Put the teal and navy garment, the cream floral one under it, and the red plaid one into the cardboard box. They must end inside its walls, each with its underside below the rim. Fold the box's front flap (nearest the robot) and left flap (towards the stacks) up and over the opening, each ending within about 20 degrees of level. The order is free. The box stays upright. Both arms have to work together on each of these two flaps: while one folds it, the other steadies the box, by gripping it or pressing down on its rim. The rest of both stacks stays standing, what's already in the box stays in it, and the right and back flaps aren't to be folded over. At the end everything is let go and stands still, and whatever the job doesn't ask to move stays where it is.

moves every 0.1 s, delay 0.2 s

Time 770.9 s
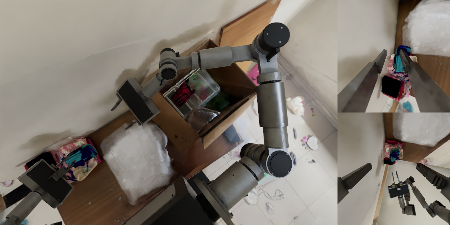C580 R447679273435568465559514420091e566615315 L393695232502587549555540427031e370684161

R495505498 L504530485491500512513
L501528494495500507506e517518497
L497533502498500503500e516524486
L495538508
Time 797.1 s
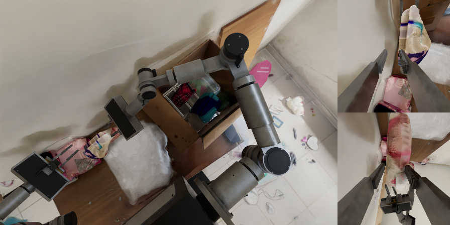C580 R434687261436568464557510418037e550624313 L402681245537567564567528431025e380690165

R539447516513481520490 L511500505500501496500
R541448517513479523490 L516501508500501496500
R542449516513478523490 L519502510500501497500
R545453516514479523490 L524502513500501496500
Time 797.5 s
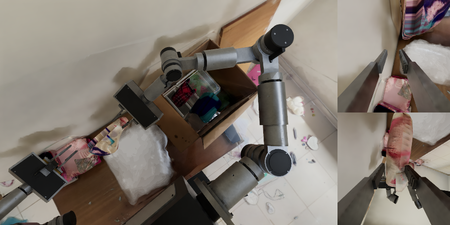C580 R451663267431560460567533434037e572620315 L403679245540566564567527431025e381689166

R546458516515480522490 L527502514500501495500
R549463517519482522490 L530501514500502494500
R550467517523483523490 L531500514500502494500
R551472520523484523490 L532498514500501495500
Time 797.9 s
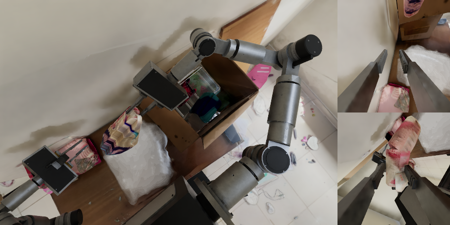C580 R471643273428547449566569470037e594627312 L414680250545563563567522429025e386691169

R553476522523484523490 L532497513500501495500
R551483527518488518490 L532495511500502495500
R548488528513491513490 L532493510500501495500
R549494535507496505490 L533490508500501495493
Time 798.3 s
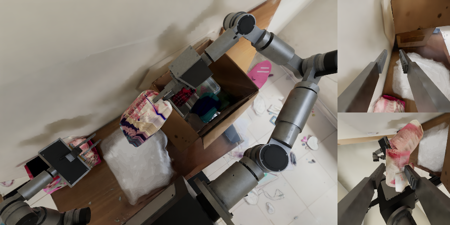C580 R491633280426541446542590510037e610629306 L426680256551560562567518428025e393692173

R551499541503500499490 L532489507500501495493
R550503544502500497490 L532488506501500496492
R549504546 L532487505501501496495
R542515542502500497490 L531486505500501495494
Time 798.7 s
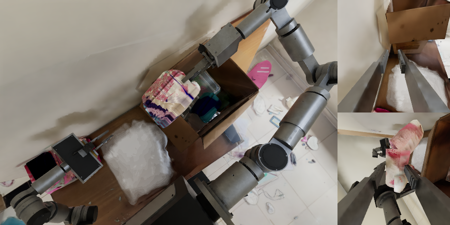C580 R515630298427541446533591524037e619628300 L441675260556556561567512427018e402691177

R534526537504501495490 L532485505500501495495
R517542521505500492490 L532486505500501496495
R502553509507500491490 L532487506500500496500
R496556503507500491490 L528488505501500496500
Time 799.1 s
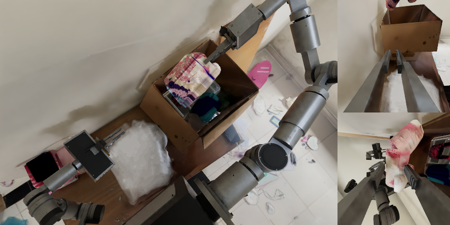C580 R531638315429548449539588529037e618628300 L455669262561551560567507426011e409690181

R494555501506500491490 L526488504501501496500
R496545500504500493490 L522490504500501497500
R498537500503500495490 L519492503500500497500
R499531500 L515494502e497498502
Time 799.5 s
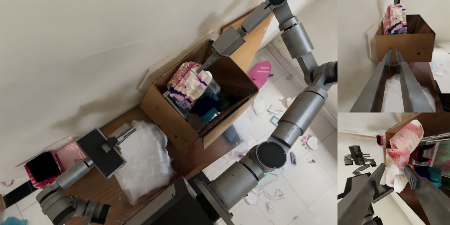C580 R530661316437562453550579537037e619630299 L467664264564547560567504426008e416688184

R499528500 L511495502500501498500e492497502
R500522500 L507497501500501499492
R501517499 L505498501500500500492
R500508499 L502499500
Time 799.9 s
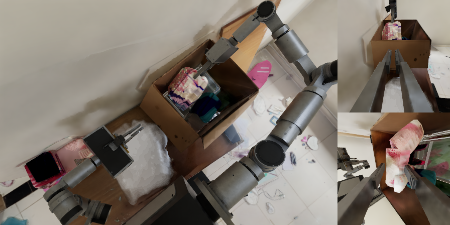C580 R529675316439565455552576538037e620631299 L473662264566545560567502425004e417687185

L500500500e494500500
Le494500500
hold
hold
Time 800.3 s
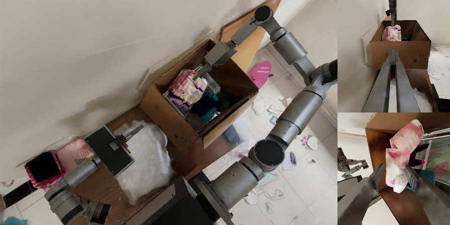C580 R529678316439565455552576538037e620631298 L474661265566545560567502425000e416687185

hold
R500503500
R500506500
R500507500
R501507500
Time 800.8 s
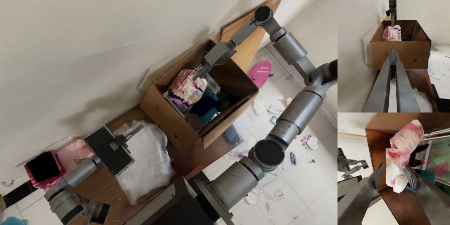C580 R529678316438564455552576538037e620632298 L474661265566545560567502425000e416687185

R501505500500500500528 Le492499500
R500502501501500500528 Le492499500
R500500500501500500523
R500500500500500500510
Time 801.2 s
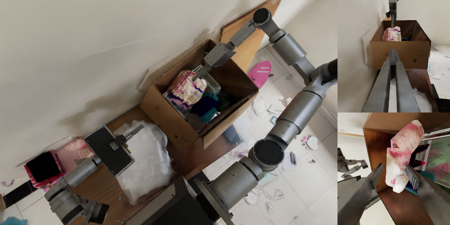C580 R529680316438564455552577538048e620632298 L474661265566545560567501425000e414687185

hold
hold
hold
hold
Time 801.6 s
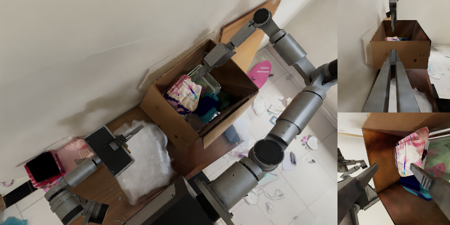C580 R529681316438565455552576539064e621632298 L474661265566545560567501425000e414687185

hold
R500503500501500499500
R500505500502500497500
R501510500505500493515
R501515501508500490515
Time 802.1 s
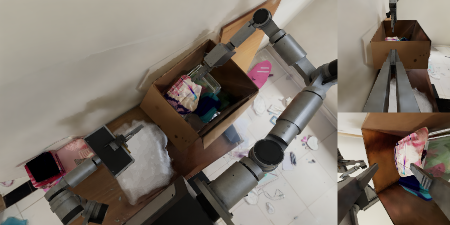C580 R529681316439566456553575539064e621632298 L474661265566545560567502425000e414687185

R504508503506500492512
R506500505504499495505
R512486509502500498500 Le492499500
R517474513 Le492499500
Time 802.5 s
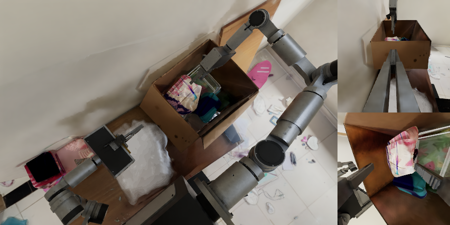C580 R531686317448576462561565545083e620631298 L474661265566545560567502425000e414687185

R524469507500502500500
R529468499501503499500
R538468486502506498500
R545467475502509498500
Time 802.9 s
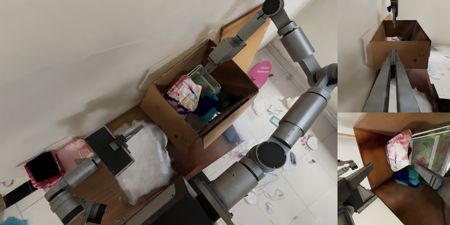C580 R539675320448577463563563545084e623628296 L474661265566545560567501425000e412686185

R549469474501511498500
R549473476501510498500
R541483483501507498500 L505501504
R532491490501505498500 L510502508
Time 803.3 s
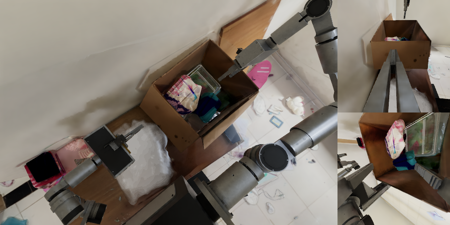C580 R555663311447580470570561539084e635624282 L474661265566545560567502425000e412686185

R527496494501503499484 L519507517
R526498495500502500484 L528510524
R530501496500501500474 L538512532
R533503497500501500480 L544515539e518488511
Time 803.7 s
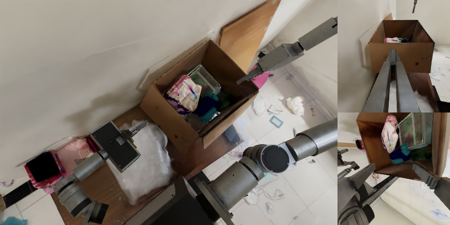C580 R572657306447581476574558534073e642623269 L480664270566545560567501426000e415685187

R535506499500502500471 L546514539e518484513
R535508500500501500479 L544515537
R536510501500501500471 L533517528
R535511501500502500479 L523518519
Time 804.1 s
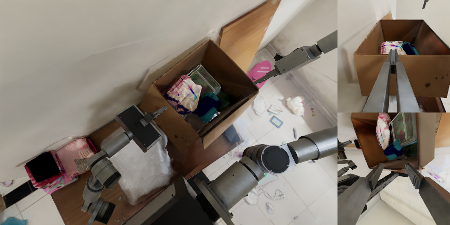C580 R586659305446581477574558533040e645623262 L499671286566546560567501426000e423681191

R527511501499502500479 L511519509
R520513501499501500487 L503518502e494506497
R517518500499500502490 L500515500e491506497
R514522499498499504495 L499511501
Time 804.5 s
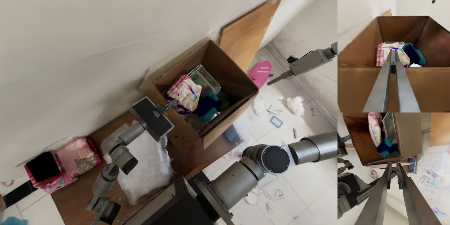C580 R599664305446581478575559532007e646623258 L507678293566545560567501425000e429678192

R510537499497499506500 L500509500
R506551499496498509500 L499508500
R502550498495498509500 L499507500
R500544498495499508500 L499504499
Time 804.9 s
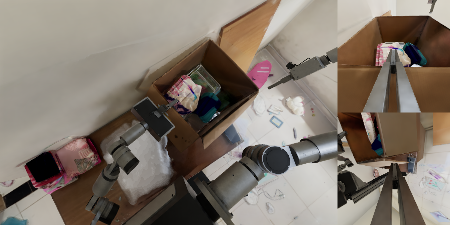C580 R605675304442577475571563531000e646624256 L508679294567543561567501426000e427680192

R497540497495498508500 L499504499
R496538497495498509500 L499505499
R496528500497498506500 L499504499
R498518499498499503500 L499504499
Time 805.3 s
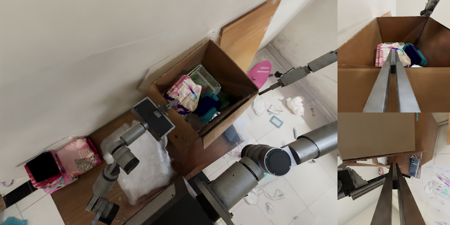C580 R605697303431565467558576528000e644626264 L508679294567542561567501426000e427680191

R499509499 L498504500
R500502500 L499504500
L499504499
L499504499
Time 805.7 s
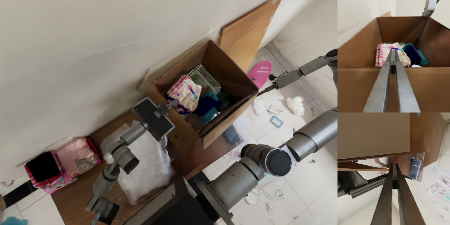C580 R604704303429561465554579528000e641625273 L508679294567542561567501426000e427680191

L499505499
L499504499
L499504499
L498504499
R496505497 L498504499
R491510495 L499504499
R485511490 L499505500
R481512487 L499505500
R482510485 L499504499
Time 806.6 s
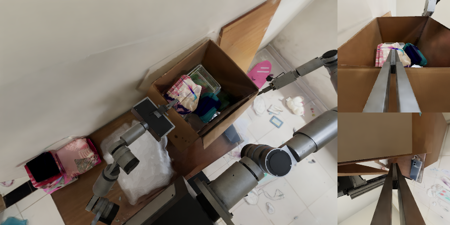C580 R601706302429561465554579528000e641625272 L508679294567542561567501426000e427680191

R482508483 L499504499
R500492478e513514464 L499504499
R516477473e514512454 L499504499
R521466474 L499504499
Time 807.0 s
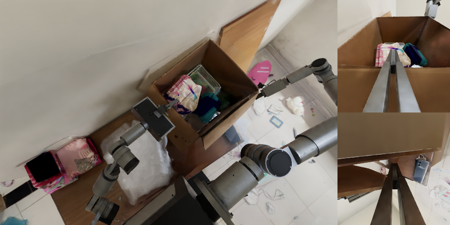C580 R594709295429561464554579527000e644626263 L508679294567542561567501426000e427680191

R521458474 L498504499
R515452483501501499500 L499504499
R509448490 L499504499
R501448499500500499500 L499504499
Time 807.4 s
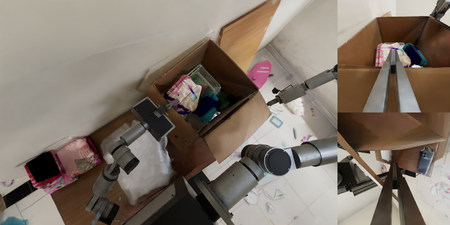C580 R601696285429561465554579528000e648627248 L508679294567542561567501426000e427680191

R493448510 L499505499
R484454520501500499500 L498504500
R478461528e496499526 L499504499
R472472535e494504536 L499505499
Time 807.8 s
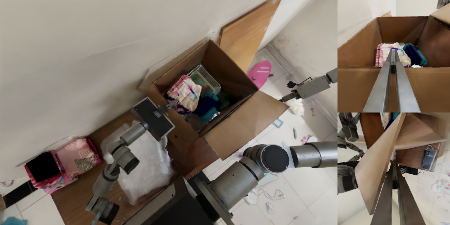C580 R601671285430562466556578527000e648621245 L508679294567542561567501426000e427680191

R467481539501499499500 L499504499
R466496540 L499504499
R466508541 L498504500
R471521535501500499500 L499504499
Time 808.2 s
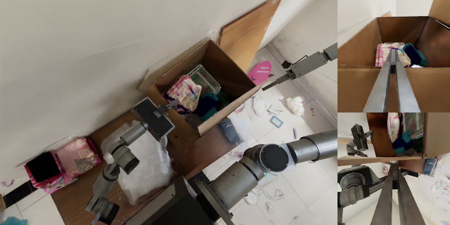C580 R590660298431563466557577528000e646621257 L508679294567542561567501426000e427680191

R477529528 L499504499
R485524518 L499504499
R491515510 L499504499
R496507505 L499504499
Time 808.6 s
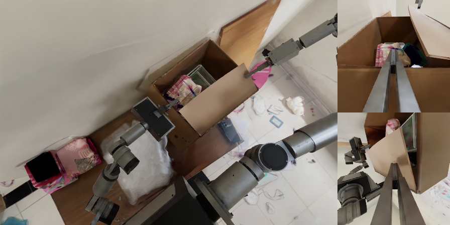C580 R577669315431564467557576529000e640622272 L508679294567542561567501426000e427680191

R499502501 L499505499
L498505500
L499504499
L499504499
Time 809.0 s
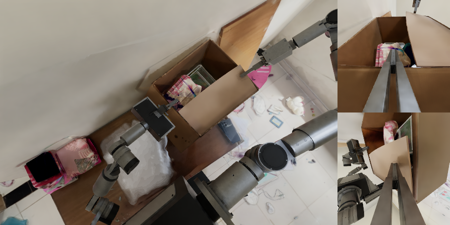C580 R576672317431565467558576529000e639623275 L508679294567542561567501426000e427680191

L499504499
L499504499
L499504499
R498495502 L499497499
R496490505 L498490499
R488486516500501499500 L496479497
R481485525501502498500 L493470495500500499500
R473500535502504496500 L478481482503500497500
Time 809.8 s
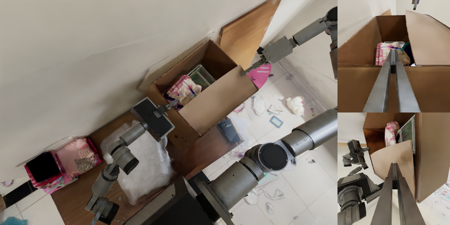C580 R574669319431565467558576528000e637623277 L507679293566545560567501425000e426680191

R468515543502507495500 L464497470505500495500
R473521535502505496500 L454508463505500494500
R482523523502503497500 L447513459505500494500
R491521511 L453528462507500491500
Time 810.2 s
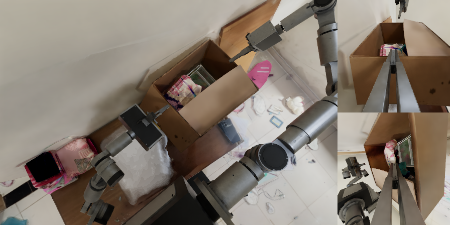C580 R564669332433569473564573526000e631625287 L499671286568539562567501425000e421684188

R498519502 L457543467509500489500e483548424
R500515500 L468555475509500488500e490537425
R500510500 L475564481509499488500
R500508500 L488566491504499492500
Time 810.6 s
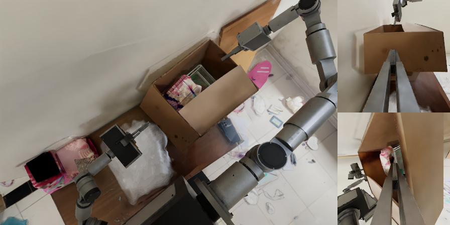C580 R559679339434571476566571526000e628627291 L477684269573519565566503425000e408705161

R501508500 L499568498500500496500
R501505501 L511553508
R501503501 L519534515
R502503500 L518516514
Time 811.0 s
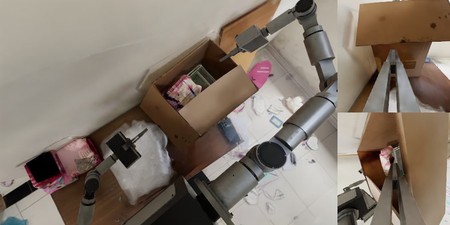C580 R558680338432569475564572527000e628627291 L473713266575509566566502425000e406711145

R502503500 L515502511
R502503501 L507499506
R502503501 L501499502e506500501
R502502501 Le505501500
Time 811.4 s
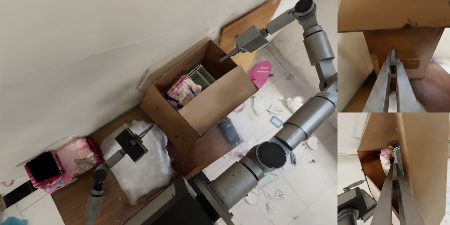C580 R558681338432569475564572527000e628627291 L480719271575508566566501425000e412710149

R502502501
R502503500
R502503500
R502503501
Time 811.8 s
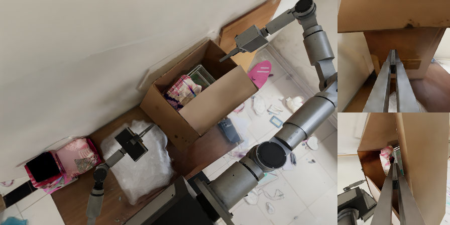C580 R558681338432569475564572527000e628627291 L480719272574508566567501425000e413710150

R502502501
R502502501
R502503501 L506499504
R502503500 L511498509
R502503500 L519491516
R502503501 L526484521
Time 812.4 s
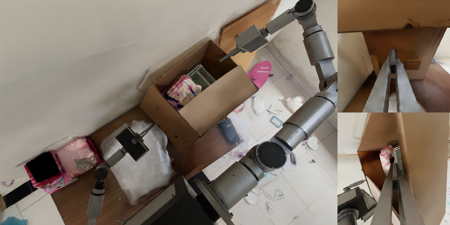C580 R558681338432569475564572527000e628627291 L481719272575508566566501425000e413710150

R502502501 L505472504
R502502500 L482462486
R502503501 L477462482
R502503501 L479461483e491502490
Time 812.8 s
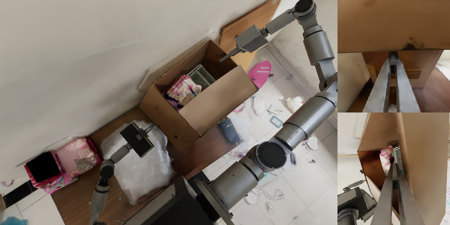C580 R558681338432569475564572527000e628627291 L486709276575508566566500425000e416708156

R502503500 L484457487e497500498
R502503500 L489452491
R502502501 L498453498
R502502501 L506450504
